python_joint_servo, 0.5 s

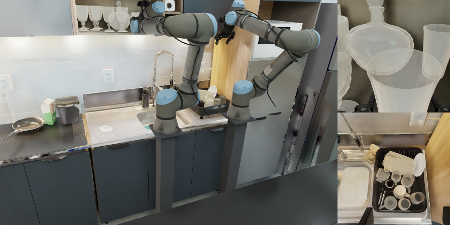R joints -73 -54 -112 -78 83 14, 373 -317 600, 46 0 -89, 2 -100 1, 88. L joints -78 -79 -107 -16 94 -1, 602 263 736, 91 24 -34, 25 -97 0, 63. Camera -1167 737 888, 84 -35 -42, -38 -93 3
right.servo_j([-1.271, -0.948, -1.954, -1.365, 1.456, 0.249])
right.gripper.move(0.088)
left.servo_j([-1.365, -1.370, -1.870, -0.271, 1.641, -0.022])
left.gripper.move(0.063)

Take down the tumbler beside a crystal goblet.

left.servo_j([-1.271, -1.150, -1.986, -0.375, 1.550, 0.013])
left.gripper.move(0.023)
